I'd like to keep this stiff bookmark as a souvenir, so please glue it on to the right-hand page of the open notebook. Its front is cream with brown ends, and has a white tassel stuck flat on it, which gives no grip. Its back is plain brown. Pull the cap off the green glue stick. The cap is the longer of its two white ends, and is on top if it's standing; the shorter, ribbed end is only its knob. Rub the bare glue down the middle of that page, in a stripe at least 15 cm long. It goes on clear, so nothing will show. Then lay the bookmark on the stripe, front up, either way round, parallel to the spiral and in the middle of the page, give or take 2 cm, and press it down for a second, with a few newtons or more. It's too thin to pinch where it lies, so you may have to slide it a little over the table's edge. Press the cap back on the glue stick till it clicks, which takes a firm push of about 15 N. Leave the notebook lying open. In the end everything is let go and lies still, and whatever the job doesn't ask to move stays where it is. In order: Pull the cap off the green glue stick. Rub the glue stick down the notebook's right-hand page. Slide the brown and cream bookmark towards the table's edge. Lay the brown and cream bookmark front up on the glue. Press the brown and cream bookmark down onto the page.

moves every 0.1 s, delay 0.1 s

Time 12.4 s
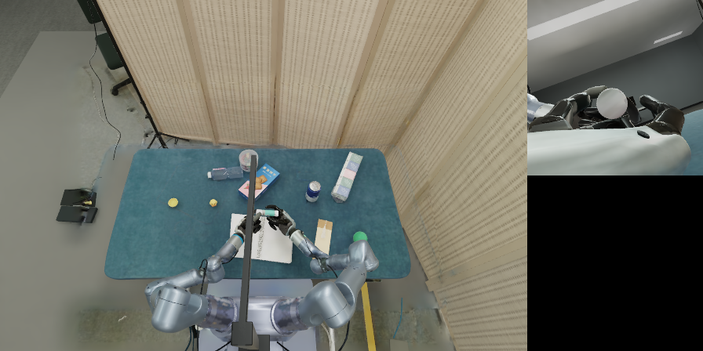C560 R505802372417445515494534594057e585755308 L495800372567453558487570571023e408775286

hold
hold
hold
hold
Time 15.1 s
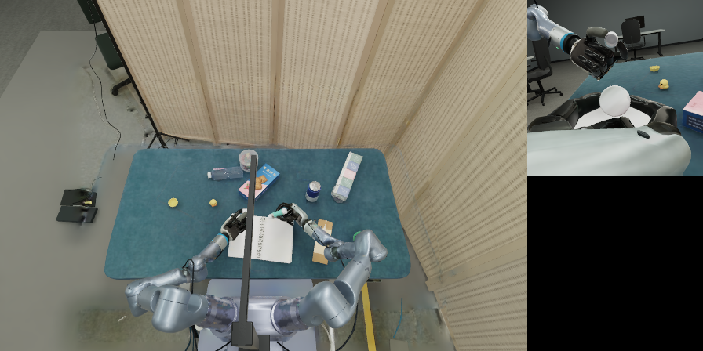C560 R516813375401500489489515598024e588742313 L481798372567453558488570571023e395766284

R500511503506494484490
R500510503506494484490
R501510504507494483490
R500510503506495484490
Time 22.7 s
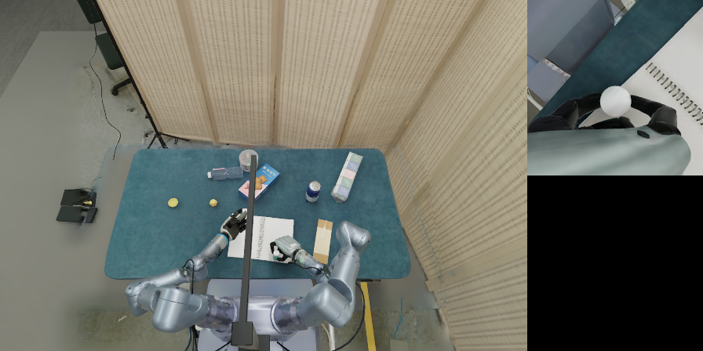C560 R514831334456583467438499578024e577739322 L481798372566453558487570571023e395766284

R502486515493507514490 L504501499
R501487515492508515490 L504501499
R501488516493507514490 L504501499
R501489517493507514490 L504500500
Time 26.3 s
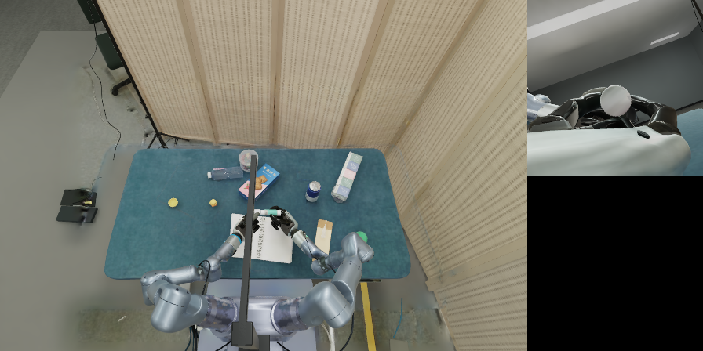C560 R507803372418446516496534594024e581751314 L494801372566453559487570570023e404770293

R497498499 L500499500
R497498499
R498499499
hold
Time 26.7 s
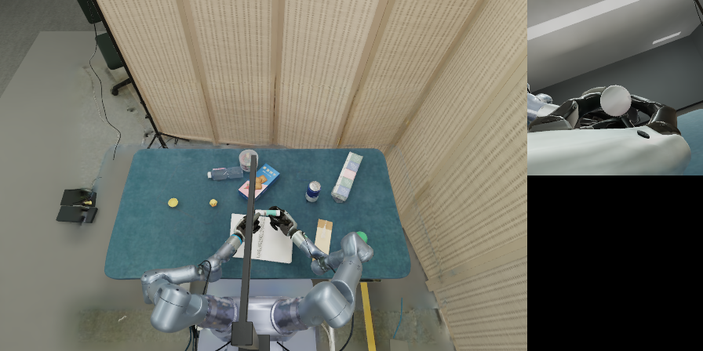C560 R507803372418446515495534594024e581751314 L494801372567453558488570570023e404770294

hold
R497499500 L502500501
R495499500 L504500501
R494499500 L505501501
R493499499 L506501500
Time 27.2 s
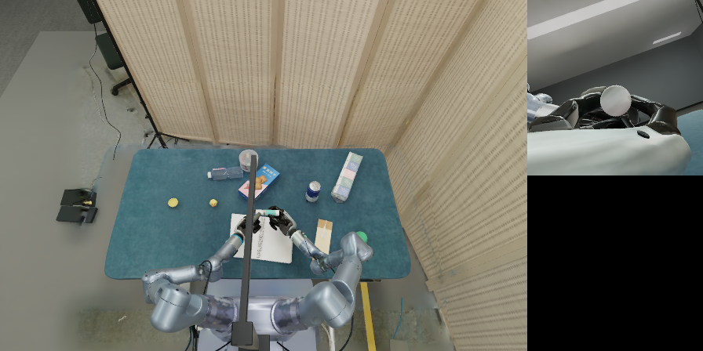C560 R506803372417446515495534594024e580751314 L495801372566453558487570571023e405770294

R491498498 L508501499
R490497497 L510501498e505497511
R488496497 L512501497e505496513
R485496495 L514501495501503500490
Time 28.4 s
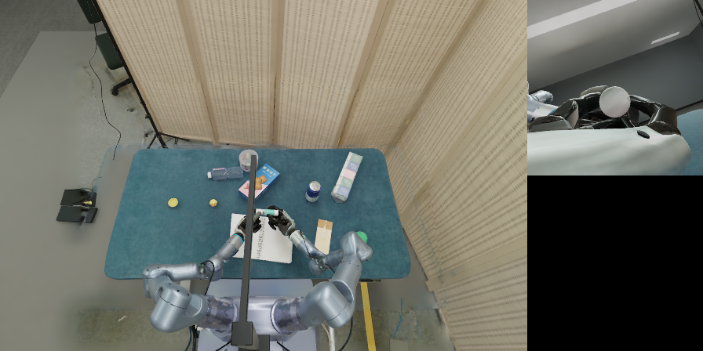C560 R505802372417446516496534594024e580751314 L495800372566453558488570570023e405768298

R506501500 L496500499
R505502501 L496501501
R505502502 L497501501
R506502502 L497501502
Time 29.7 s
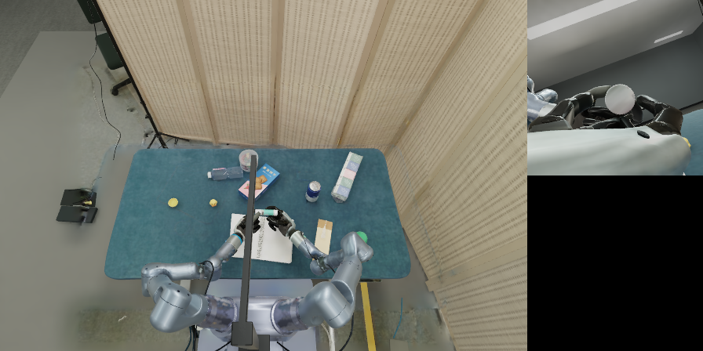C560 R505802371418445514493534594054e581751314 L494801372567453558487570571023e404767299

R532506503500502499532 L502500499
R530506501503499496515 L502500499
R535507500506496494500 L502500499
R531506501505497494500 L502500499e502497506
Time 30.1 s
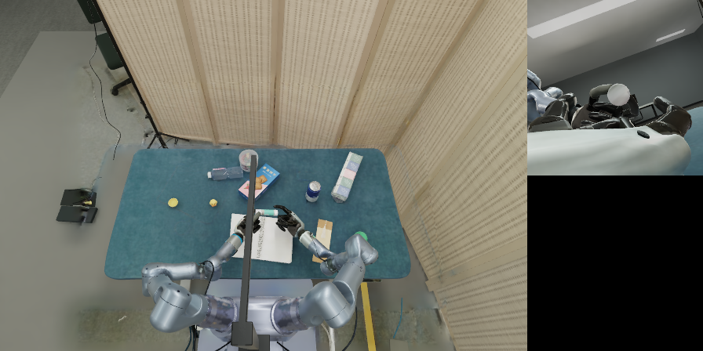C560 R517805371416447511493532594088e584750312 L495801372566453558488570571023e404767299

R524506498506495491500 L496502496504504506490e493490508
R525507497509492488500 L490505493508509513490
R527508498511492486500 L486506492508510515490
R522507496511491487500 L487506492508510515490
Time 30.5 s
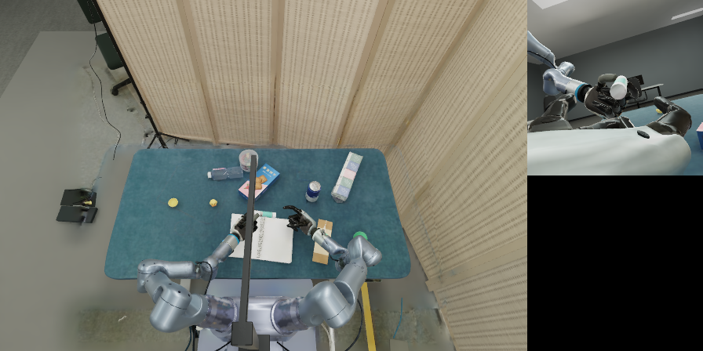C560 R527808370409459498487523596088e586750311 L492802371575457550486563576023e401763301

R520507496511491487500 L487505492508510515490
R519507496511491487500 L487505492508510515490
R518507496511491487500 L487505492508510515490
R518506496511491487500 L487506492508511515490
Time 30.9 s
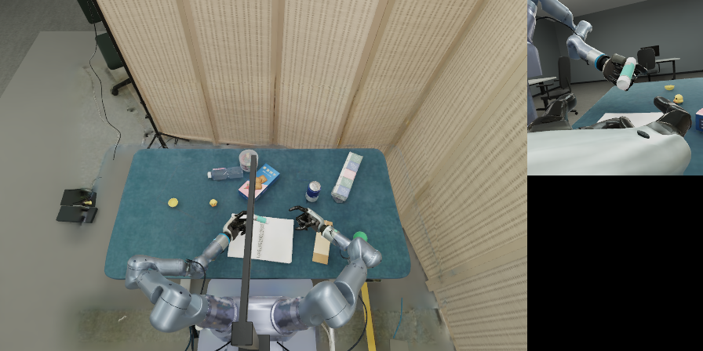C560 R534811368404480480477512597088e586751310 L487804368589470534485550585023e395755303

R518506496511491487500 L487505492508511514490
R518507496510490487500 L487505492508510514490
R517507496510491487500 L486506492508510515490
R517506495511491487500 L486506492508510515490
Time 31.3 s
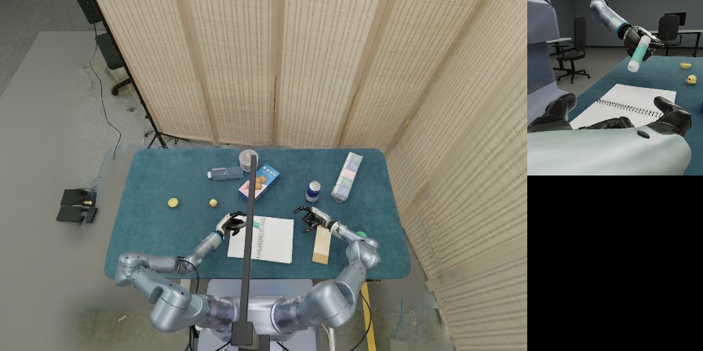C560 R541814366407503465465503593088e585754308 L481806365598487517489536593023e390748304

R518506495511491487500 L487505493508510515490
R518506495511490487500 L487505492507510515490
R517507495510490487500 L487505493507510514490
R516507494510491487500e501504496 L487505492508510514490
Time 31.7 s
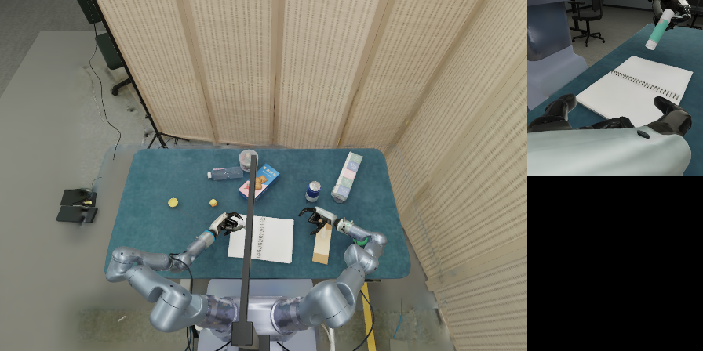C560 R548817364415527454452497588088e585757306 L476808362600508502496523597023e388740305

R517506495511491487500 L486505492508510515490
R518505496511490487500 L486505493508510515490
R518505497510490488500 L487505494508510515490
R518505497510490488500 L487505493508509515490
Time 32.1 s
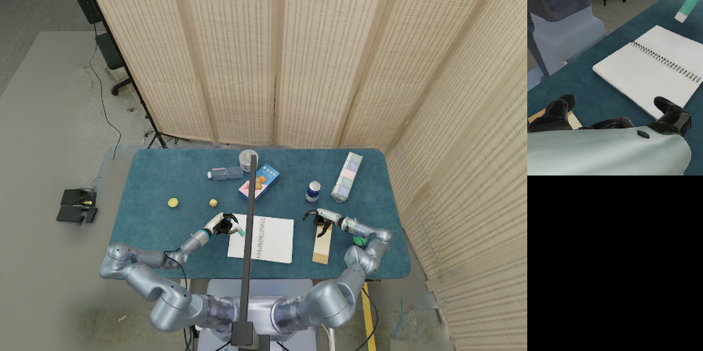C560 R554821361430551449439496579088e585757305 L470810359595530490507512599023e386733306

R517504498511490488500 L487504493508509514490
R517505497510490488500 L487505494507508515490
R517505497510490488500 L487506494508507516490
R517505497511490487500 L488506494507507515490
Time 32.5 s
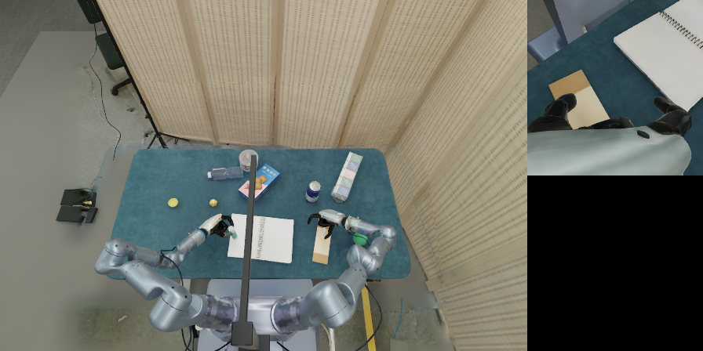C560 R561824359449570449427498569088e586756305 L465813356584552483519502598023e387728308

R517505496511491487500 L488507494507506515490
R516507493510491487500e495521483 L488507494508506516490
R516507493510491487500 L488507493507505515490
R516506495510491487500 L488507494507504515490
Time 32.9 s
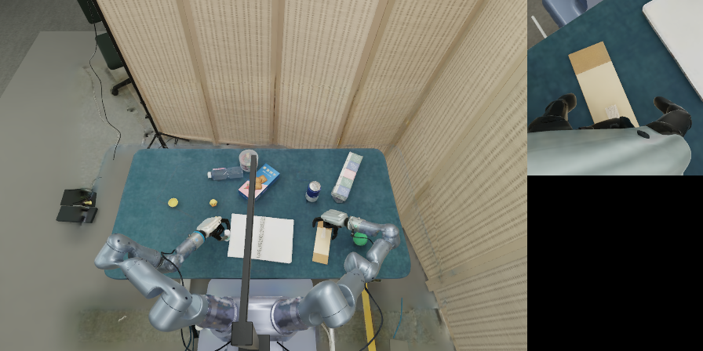C560 R568826358472585456418503558088e585762300 L460816353567572483529496596023e388725310

R515507494510491488500 L488508495508503516490
R516507494510490488500 L490509494508503516490
R516507494510490487500 L490509494507503516490
R515507494511491487500 L490509494507503516490
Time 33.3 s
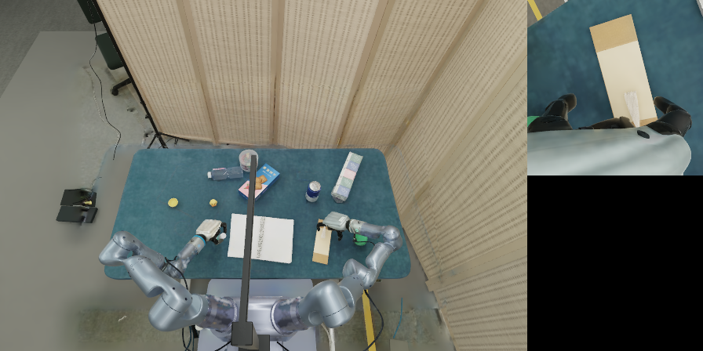C560 R575830356496594467412512546088e584767296 L455820351546588489537493593023e391728313

R513510494510491488500 L490509494508503516490
R513512494510491488500 L490509493508503516490
R509519497510491487500 L490509494508503516490
R505526497510492487500 L490509494508503516490
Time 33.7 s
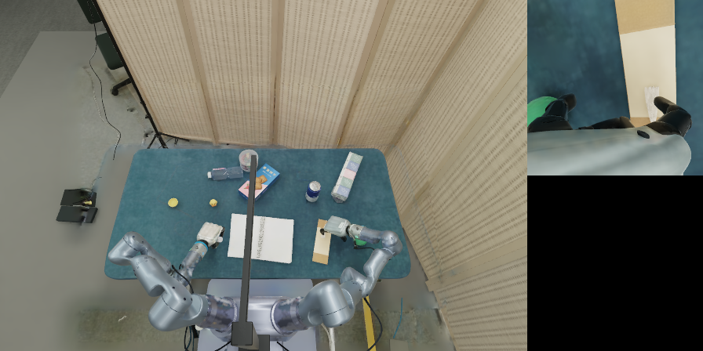C560 R580833355515597481410522537088e582771290 L451823349525597497543491590023e394734315

R501517497505495493500 L490510494508503516490
R500505498 L489510494508503516490
R501498502 L489511494508503516490
R500498502 L490511494508503516490
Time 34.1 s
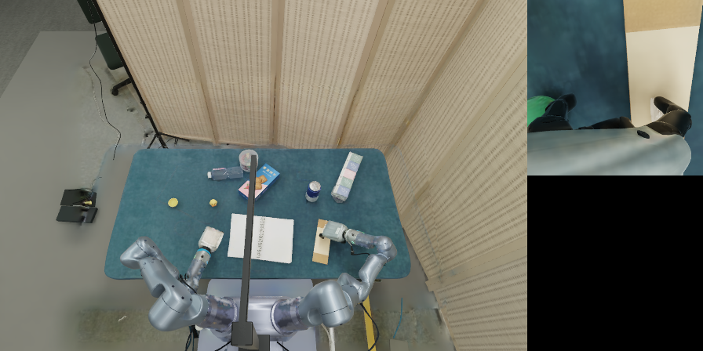C560 R581840353528596490410530532088e579775286 L446828346497599510551493586023e400747315

R500498501 L491513494508504516490
R500498501e506498495 L491514495509504516490
Re506498495 L492517496509504516490
L494518496508503515490
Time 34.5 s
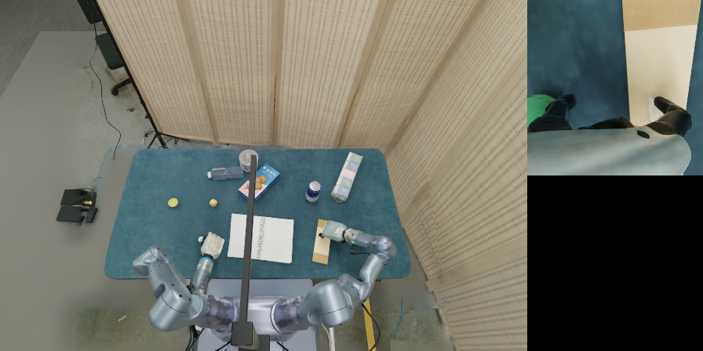C560 R581840354528596490410529532088e580775286 L442834344475594523557496582023e407758312

L497512498505502510490
L498510499503501506490
L498510501503501505490e503511488
L499511499503501505490e502511487
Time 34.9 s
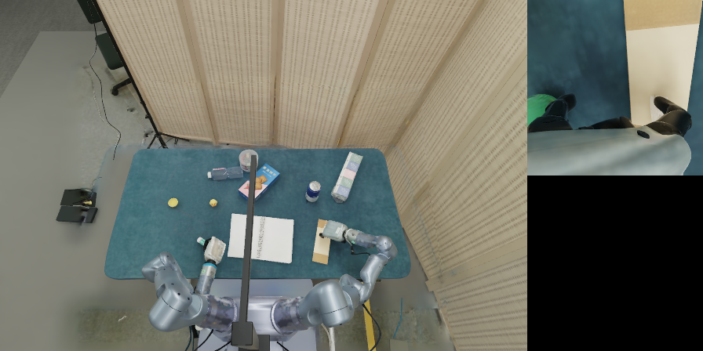C560 R581840354528596490410529532088e580774286 L441839344463588530560498580023e412766307

L501509500502501504490
L501507500502501503490
L500507500502501503490
Re505498496 L500507500502501503490
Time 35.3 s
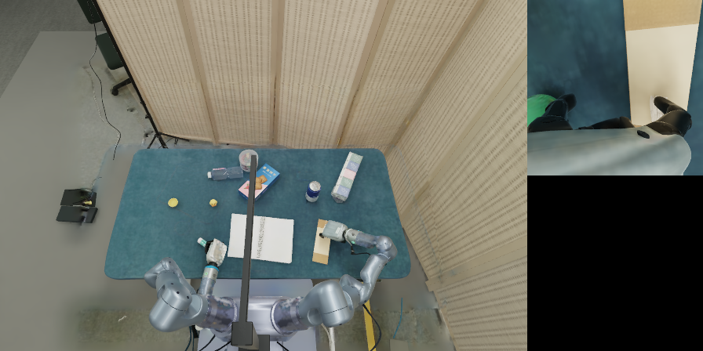C560 R581840354528596490410529532088e581774285 L441842343458584534561499579023e414770304

Re506498495 L500507500502501504490
L499505500e497504491
L500502500e494501494
hold
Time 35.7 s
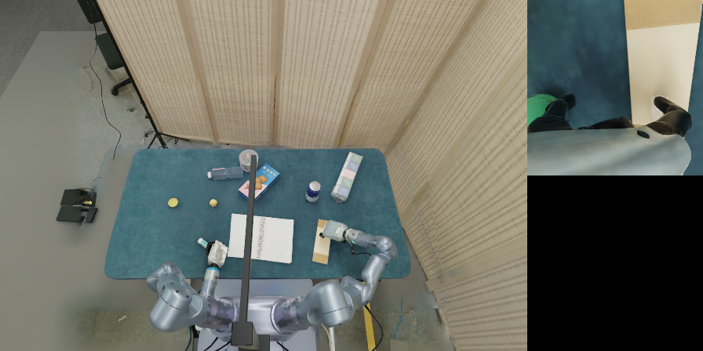C560 R582840354528596490410529532088e582774284 L441845343454581536562500578023e415772301

hold
hold
hold
hold
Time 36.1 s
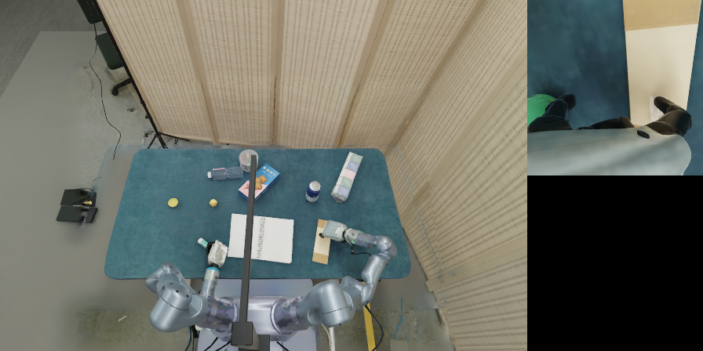C560 R581840354528596490410529532088e582774284 L441845344455582536562500578023e414772300

hold
hold
R500503500 L500500500500500500529
R500505500 L500500500500500500529
R500505500 L500500500500500500520
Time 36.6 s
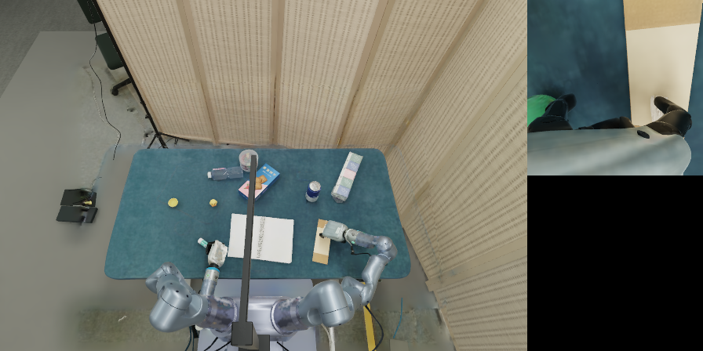C560 R582840354528596490410529532088e582774284 L441845344455582536562500578031e414772300

R499503501 L500500500500500500506
R499502501
R500500500
hold
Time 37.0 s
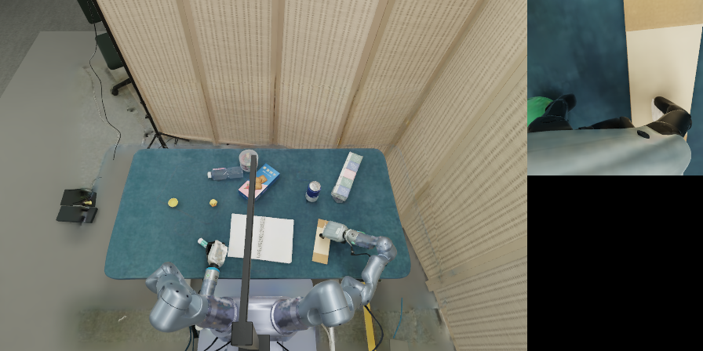C560 R582841354527596490410529532088e582774285 L441845344455582536562500578041e414772301

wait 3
R500502499 L500489500
R500503498 L500479500
R498503487 L495473501501502500500
R497503476 L491472501500504499500
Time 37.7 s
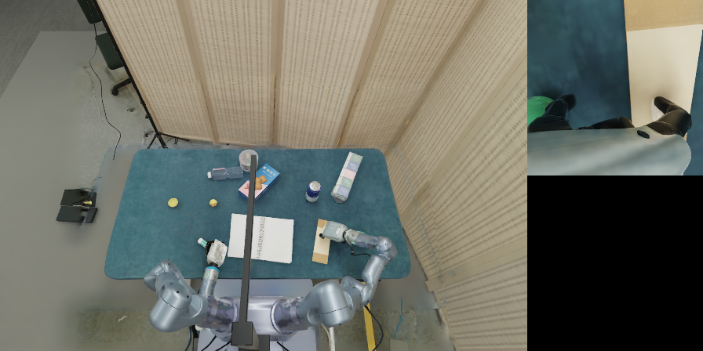C560 R582841354528596491410529532088e582774285 L441841343455582536562501578041e413770302

R495503469 L480476501500509500500
R494503468 L472480501501514500500e466466508
R494503468e496506470 L467483500500516501500e466463505
R494503468e498504469 L468485498500516501500
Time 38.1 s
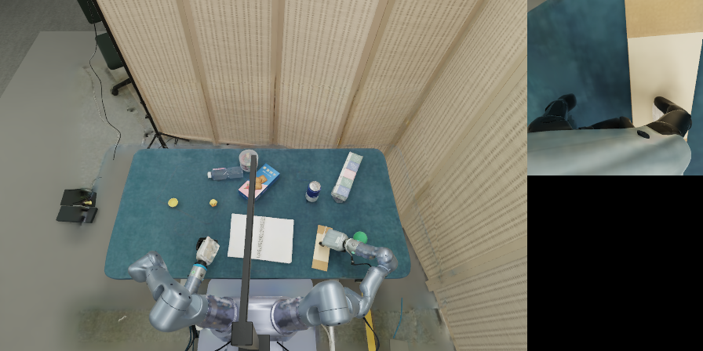C560 R580841343528596491410529533088e579778274 L432830344462582542573499568041e402759307

R495503469 L481491499500509502500
R495503469 L493497500500503502500
R494503468 L502500500
R494503468
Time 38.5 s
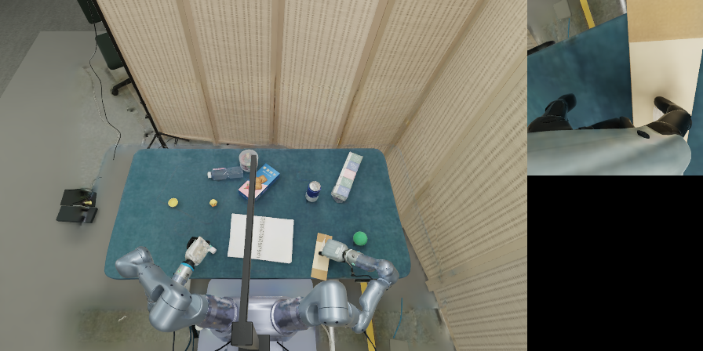C560 R578841331528596491410529533088e576779263 L426827344465582546580500560041e396751308

R494503468e498496469
R494503468e500493467
R493495476500499505500
R491486484501497509500
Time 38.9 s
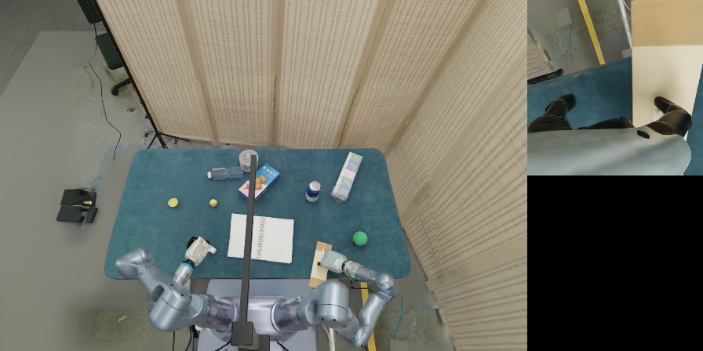C560 R576841320526596491410528532088e575778252 L426827344465582546580500560041e396751308

R483489484503496511500
R478498480503496511500e501494484
R477503480502497510500e501493483
R489501490502499505500
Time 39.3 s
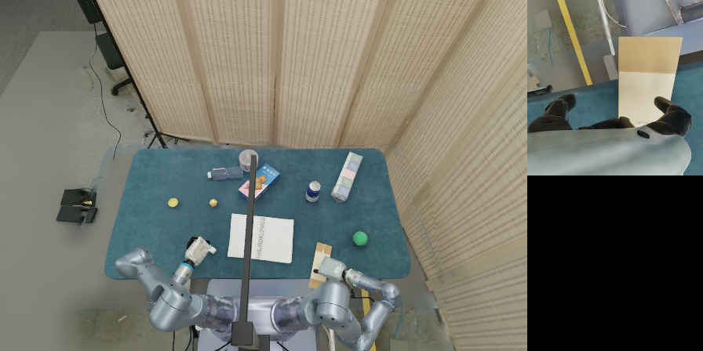C560 R569839313513599496405514527088e575776248 L426827344465582546580500560041e396751308

R491501492501499504500
R489502491501499505500
R488502490501499505500e503495492
R490501493501499504500e505493491
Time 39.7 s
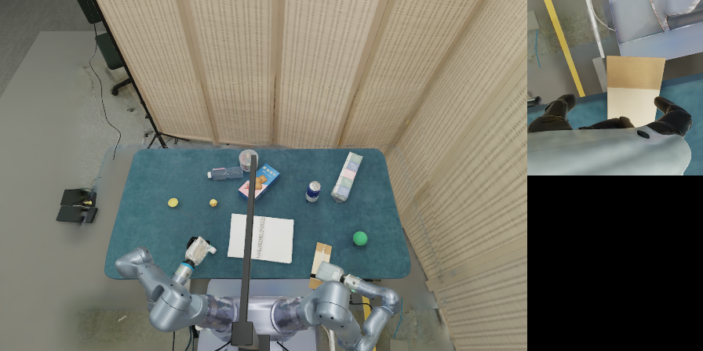C560 R565840309507600498404507526088e575775245 L426827344465582546580500560041e396751308

R494501494501499503500
R494501495501499503500
R494501495
R494501496501500503500
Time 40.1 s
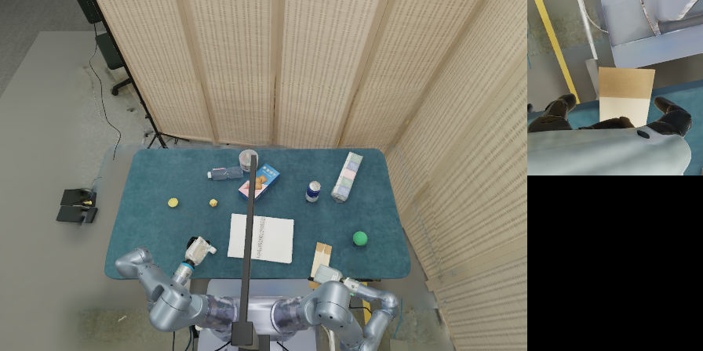C560 R562840306503600499403503524088e576774243 L426827344465582546580500560041e396751308

R493501496501499503500e506494495
R495500497e508492494
R499500498
hold
